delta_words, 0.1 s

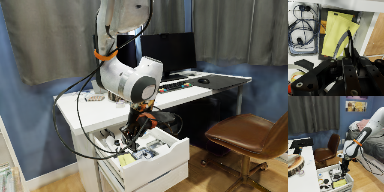R -77 381 645, -29 95 11, -76 -16 -63, 5. Camera 362, -2 28 96, 100 7 0

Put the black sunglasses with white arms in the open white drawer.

R right 9 down 58 away 7 tipaway 1 ccw 1 tipright 1 close 4
